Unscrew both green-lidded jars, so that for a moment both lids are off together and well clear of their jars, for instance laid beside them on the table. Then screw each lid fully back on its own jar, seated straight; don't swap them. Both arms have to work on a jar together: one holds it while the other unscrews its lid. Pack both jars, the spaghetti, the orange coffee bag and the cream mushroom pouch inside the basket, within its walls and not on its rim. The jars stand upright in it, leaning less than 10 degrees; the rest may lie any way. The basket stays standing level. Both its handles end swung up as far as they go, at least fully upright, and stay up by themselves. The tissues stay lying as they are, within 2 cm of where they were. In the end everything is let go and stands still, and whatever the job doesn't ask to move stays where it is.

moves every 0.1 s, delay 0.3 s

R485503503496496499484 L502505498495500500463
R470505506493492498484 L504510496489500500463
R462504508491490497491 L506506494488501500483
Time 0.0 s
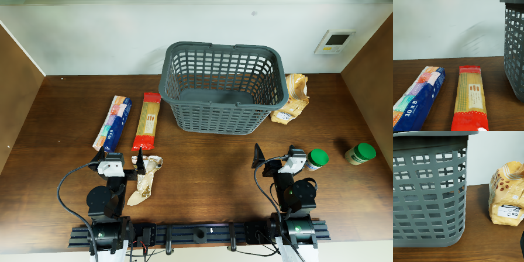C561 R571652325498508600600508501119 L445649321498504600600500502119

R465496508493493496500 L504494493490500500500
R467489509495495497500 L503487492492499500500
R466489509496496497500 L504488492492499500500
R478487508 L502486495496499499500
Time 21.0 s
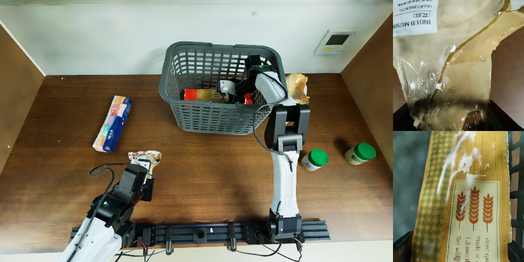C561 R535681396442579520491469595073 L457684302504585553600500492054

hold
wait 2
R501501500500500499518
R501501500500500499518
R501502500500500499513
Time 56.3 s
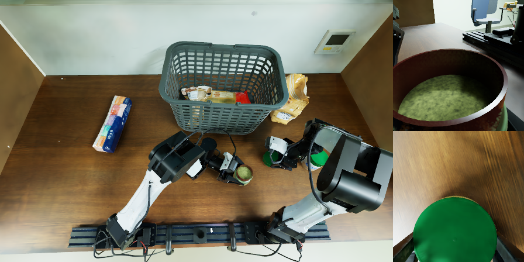C561 R586695328461592510526501596066 L556688306589505455455498411063

hold
hold
R499501500499502501521
R499500500499501501521
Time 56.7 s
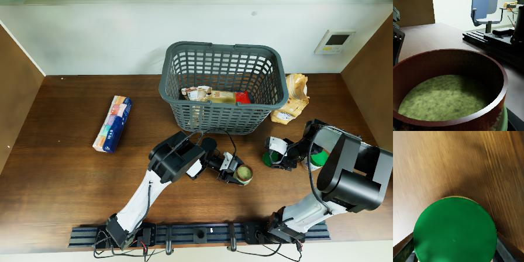C561 R586695328461591510527501596066 L556688306589505455455498411063

R500500500500500500515
hold
hold
hold
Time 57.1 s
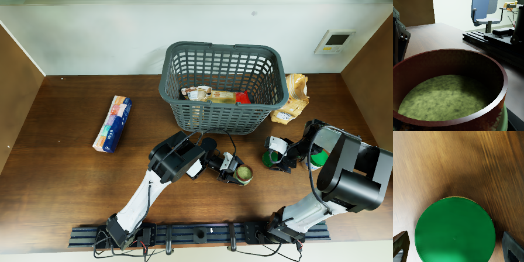C561 R585695328461591511529501596085 L556688306589505455455498411063

R500485500
R500469500
R502455505
R507444514507500497500
R508458515507500496500
R506475512506500497500
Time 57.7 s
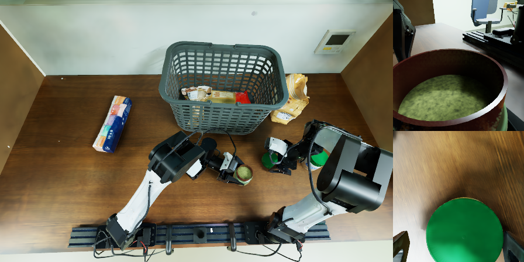C561 R584692325458591505528508596085 L556688306589505455455498411063

R504487508504500498500
R503489506504500498500
R504489507504500498500
R504489507504500498500
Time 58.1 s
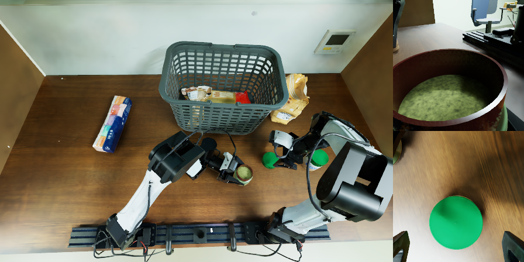C561 R585683327459591508529505596085 L556688306589505455455498411063

R503489506504500498500
R502492504503500499500
R501496502
hold
hold
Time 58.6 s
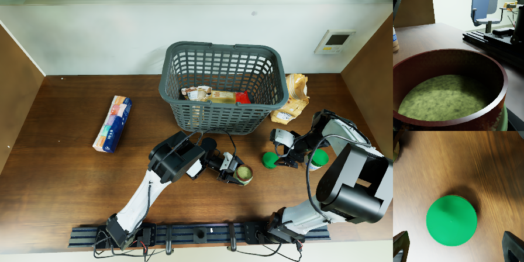C561 R586681328460591510529502596085 L556688306589505455455498411063

hold
R513493499500503500500 L507496497
R526486498500507500500 L513492494
R536481500501509499500 L518488491
R538482499501508499500 L526490490
